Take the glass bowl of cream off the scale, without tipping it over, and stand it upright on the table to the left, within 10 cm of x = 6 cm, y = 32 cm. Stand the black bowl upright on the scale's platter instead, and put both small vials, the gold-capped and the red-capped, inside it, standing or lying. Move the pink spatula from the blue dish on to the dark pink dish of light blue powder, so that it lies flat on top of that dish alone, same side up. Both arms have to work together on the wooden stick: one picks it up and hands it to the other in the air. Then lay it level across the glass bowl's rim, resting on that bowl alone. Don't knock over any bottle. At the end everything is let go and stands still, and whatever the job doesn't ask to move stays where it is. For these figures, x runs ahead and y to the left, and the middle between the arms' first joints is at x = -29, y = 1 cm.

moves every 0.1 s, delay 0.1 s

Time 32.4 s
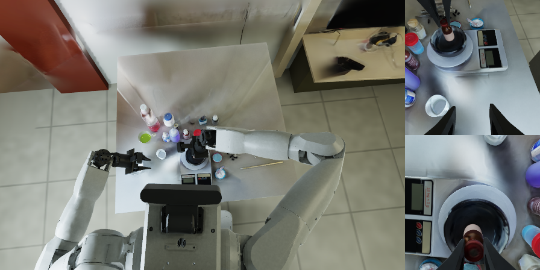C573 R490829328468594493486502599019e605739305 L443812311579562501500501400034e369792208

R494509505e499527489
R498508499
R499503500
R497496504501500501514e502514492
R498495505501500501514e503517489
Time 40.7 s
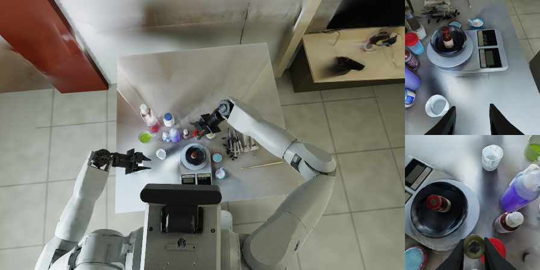C573 R496824346442574465446498584020e605760294 L443812311579562501500501400034e369792208

R510498462
R507502473
R506508479
R500516488
R495521493
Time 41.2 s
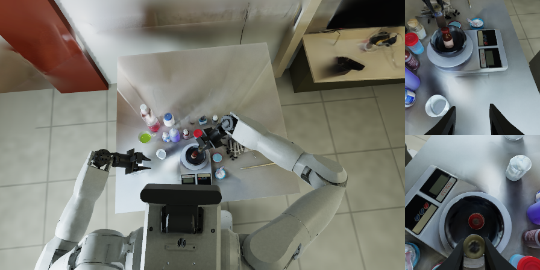C573 R498826331442573465446498584020e612761285 L443812311579562501500501400034e369792208

R495518497
R494512499
R496506500e495508498
R497504501e496507498
R498501500499500501514
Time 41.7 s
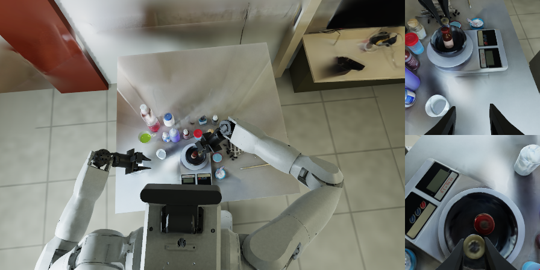C573 R497833330442574465446498584020e611765284 L443812311579562501500501400034e369792208

R499499500499500500513
R499498501500500500512
R499498501
R499498501
R499498501
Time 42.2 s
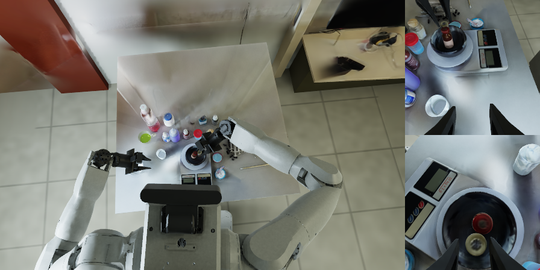C573 R497834330442574464446499584031e611765284 L443812311579562501500501400034e369792208

hold
R504488504
R509478507
R518479505502498497500
R526484505504496494500
R540498494506491488488
R549506486507486485488
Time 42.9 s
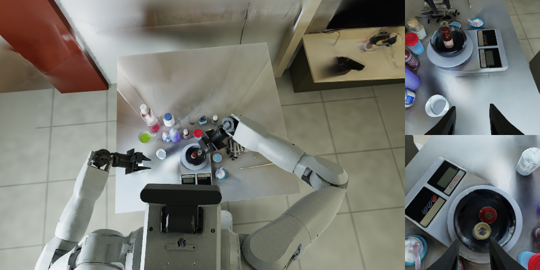C573 R503827330448577463441499581029e614761283 L443812311579562501500501400034e369792208

R551511481508485484493
R548511485509486485500e517489486
R534517486507489489500e511498487
R520524486505493494500
R508526487502497497500
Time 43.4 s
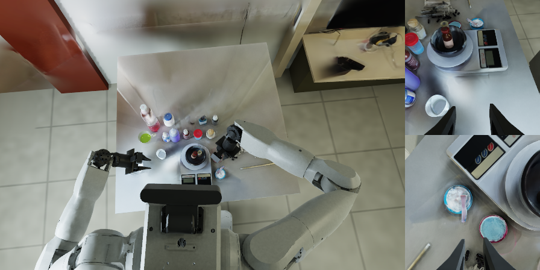C573 R524833323478591466425507566019e621755280 L443812311579562501500501400034e369792208

R501523488
R498513495
R497506500
R499503500
hold
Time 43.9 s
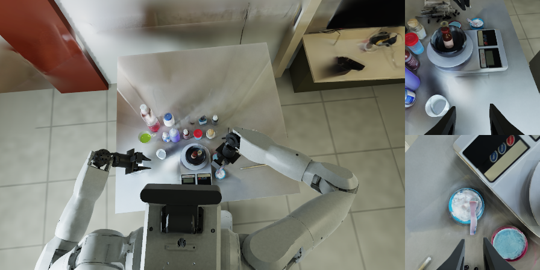C573 R525842318481592465424509565019e620758278 L443812311579562501500501400034e369792208

hold
hold
R496504493
R492509484
R492516482
R493521482
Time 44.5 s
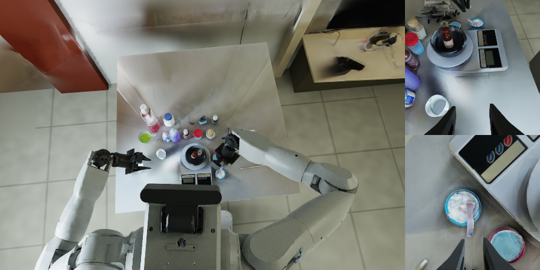C573 R523843317480592467424507565019e620759278 L443812311579562501500501400034e369792208

R496520488
R498515494
R499509497
R499506497e498507495
R499503498e499506495
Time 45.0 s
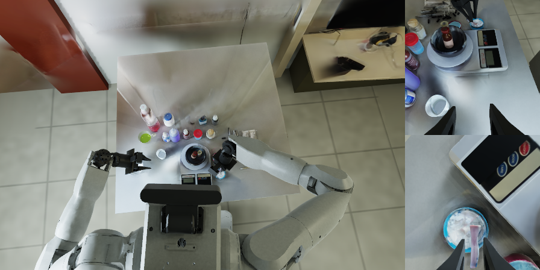C573 R521850312480592466424507564019e618762277 L443812311579562501500501400034e369792208

R500503497
R501502497
R501501498
R501501498
R501501498
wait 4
R501503498
R500506496
R500507496
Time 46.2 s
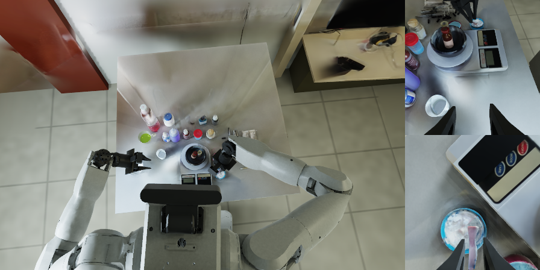C573 R521851312480592466424507564019e618764276 L443812311579562501500501400034e369792208

R500507497
R499505500
R499503501
R499503501500501500480
R499503501500501500480
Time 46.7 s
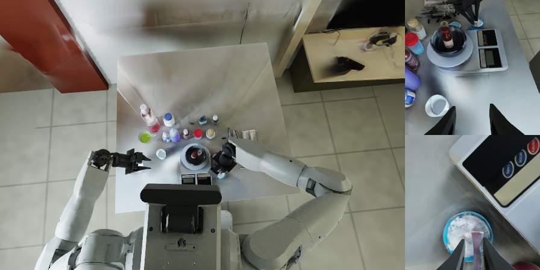C573 R522853310481592465424508564014e618764275 L443812311579562501500501400034e369792208

R499503501501500501490
R499503501501500501490
R499503501501500500490
R500503500
R500503500
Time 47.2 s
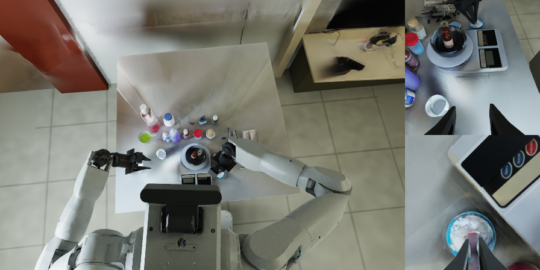C573 R521853311480592465424508564010e618764275 L443812311579562501500501400034e369792208

R500503500
R500503500
R500502500
R500502500
R500503500
R500503500
R500502500
R500502500
R501491502
R502480504501501500490
R499475513
R496475521
R491483538
R487490543
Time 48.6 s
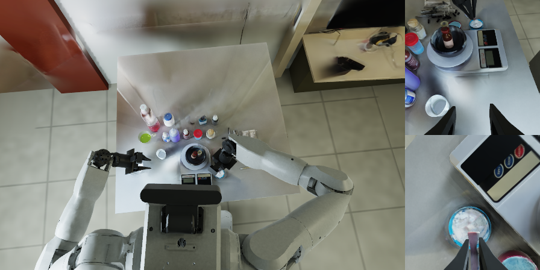C573 R521848314480592466425508565010e618763277 L443812311579562501500501400034e369792208

R487504533
R489512521
R494513510e488511503
R497511502e492510499
R499509497
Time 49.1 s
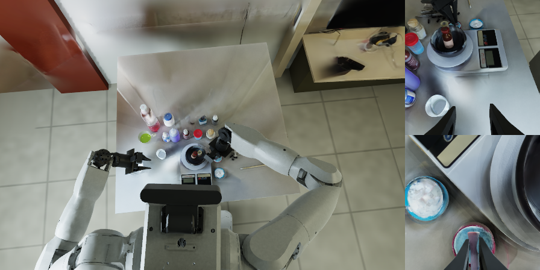C573 R517851327480592467425507566010e610766284 L443812311579562501500501400034e369792208

R499504499
R500500501499499500514
R499497501499499500508
R499497502500500501507
R499496502
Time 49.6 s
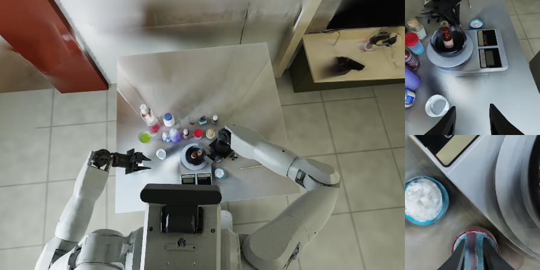C573 R518853327480592466425508565018e610767283 L443812311579562501500501400034e369792208

R500497501
R499498500
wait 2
R502487502
R504475503
R514468503499504501500
R525467507499507501500
R545480503498511502506
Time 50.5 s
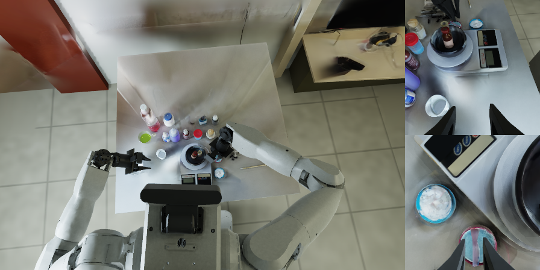C573 R518844326477591465425507566018e614764281 L443812311579562501500501400034e369792208

R557492499496514504506
R568497498495517505500
R574501495494518504500
R575499496495518504500e534480452
R575496497496518505500e530479453
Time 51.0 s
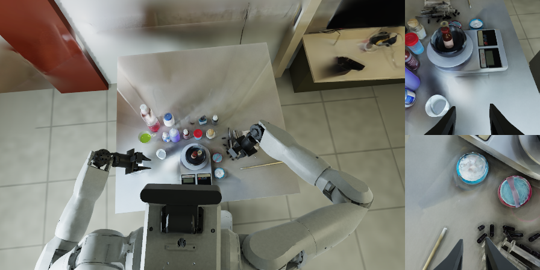C573 R545839326462586467443506582022e629753265 L443812311579562501500501400034e369792208

R574496496496518506500
R576498492495518506500
R570499493496516504500
R559497497498515504500
R548495500499512504500
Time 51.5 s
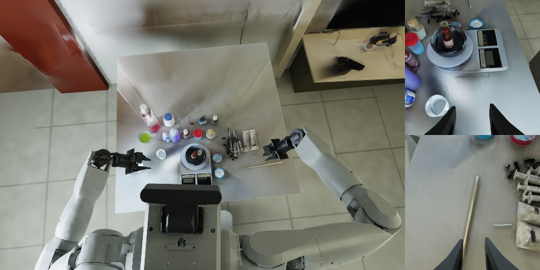C573 R578836324444579476468506594022e640742248 L443812311579562501500501400034e369792208

R540496499499510504500
R533502496498508503500
R527506495498507502500
R515511497499504501500
R506514499500503501500
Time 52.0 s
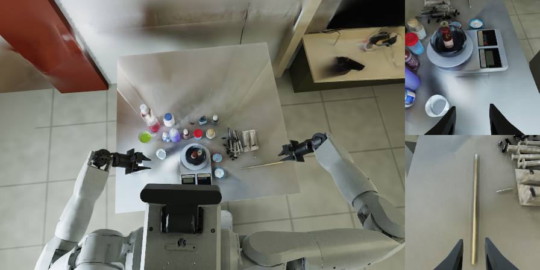C573 R595835324437576484482506598022e643737242 L443812311579562501500501400034e369792208

R500513500
R498512497
R498509497
R499506499
R500503500
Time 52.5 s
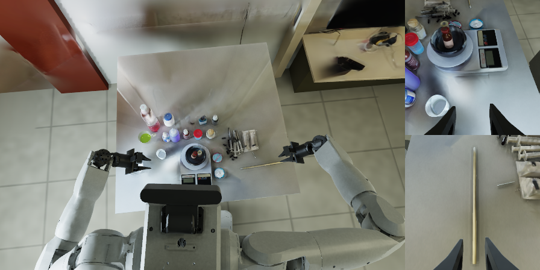C573 R594839324435575485483505598022e643739242 L443812311579562501500501400034e369792208

R500502499
R500502499
R500502499e499505498
R500502499
R499504496
R500504495
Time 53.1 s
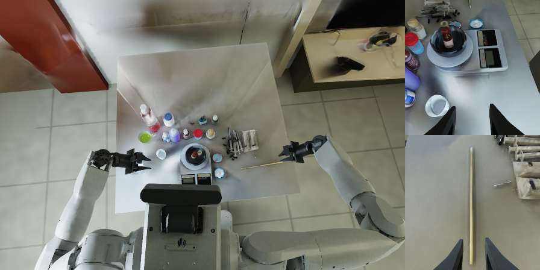C573 R594840324435575485484505599022e642740241 L443812311579562501500501400034e369792208

R500497504
R500496505
R500498502
hold
hold
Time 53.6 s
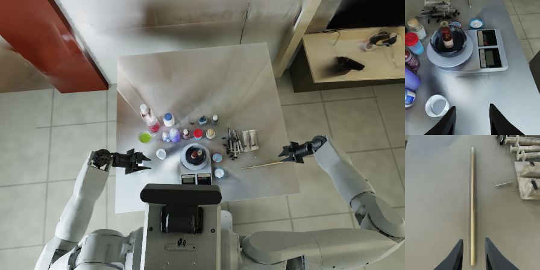C573 R594840324435575486484505599022e642740241 L443812311579562501500501400034e369792208

hold
hold
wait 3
R498510499
R495519497
R490529496
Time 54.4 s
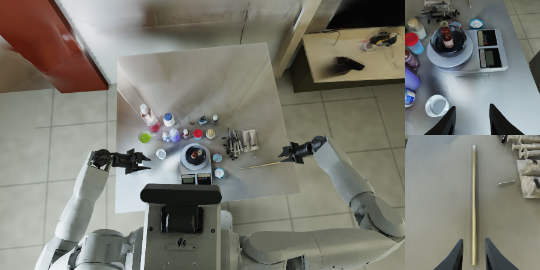C573 R594842324436575485484505599022e642741242 L443812311579562501500501400034e369792208

R487534494
R489529496
R493521498
R497513500
R499509501
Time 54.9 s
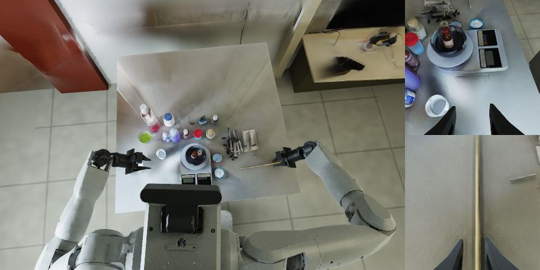C573 R589855321435574484483506598022e639748244 L443812311579562501500501400034e369792208

R501506501
R500505501
R500503501500500500477
R498501501500499501477
R498501502501500501489
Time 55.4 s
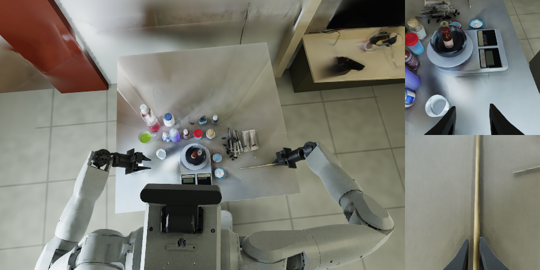C573 R590857321435575484482506598008e638750245 L443812311579562501500501400034e369792208

R498501503
R498501503
R499501502
R498501502
R498500501
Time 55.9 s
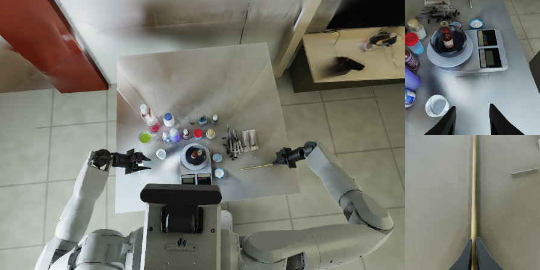C573 R590857322435574484482505598005e638750245 L443812311579562501500501400034e369792208

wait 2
R500489502
R500477504
R494462502500501499496
R490452501
R475455498501502499496
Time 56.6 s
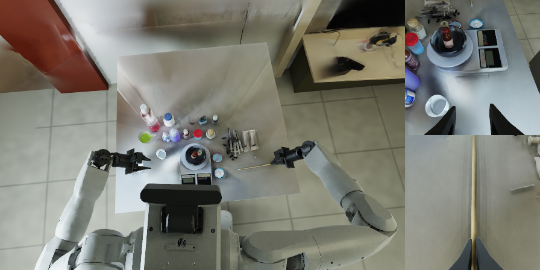C573 R586850321435574484483506598005e639747244 L443812311579562501500501400034e369792208

R460465495501503500496
R444479488
R433488483499501501496
R433490482498502501496 Le495496500
R435488482498502501496e494517501 Le495496500
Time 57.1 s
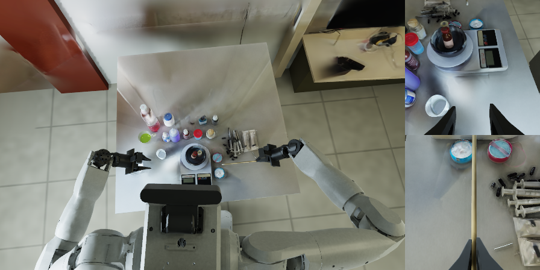C573 R562836320434575490490504599005e641742242 L443812312579562501500501400034e369792208

R438487485499502500496e492520502
R435488485499503500496
R432488482498502501496 L512501501501500500494
R434487485498502501496 L524502502501500500494
R439486488 L534504502
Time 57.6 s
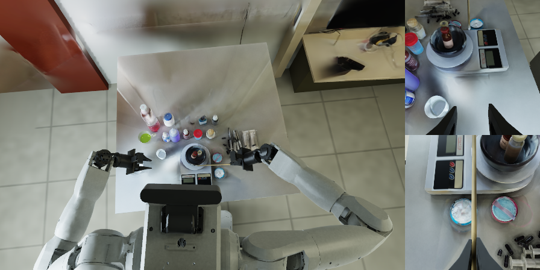C573 R531831316434575494496505600005e637752245 L445814311578562500500500400030e369792209

R441486489500502501496 L537502505501501499500
R447488489e480531510 L535502505
R454489489499501501496e479530508 L532503505
R464493490 L526503505
R471495491499501501496 L523503504500501500500
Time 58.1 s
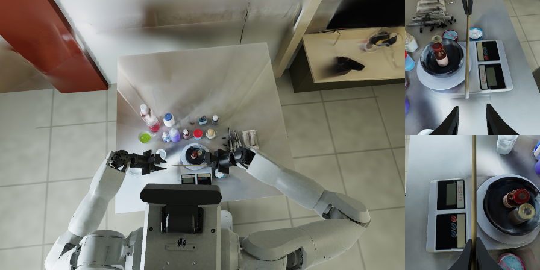C573 R505826312433574497500505600005e628766251 L462818311579562499499500400028e375797213

R480495495 L517501504
R486496495 L514500504
R491497496 L510500503
R494498497 L508501502
R495498498 L506500502
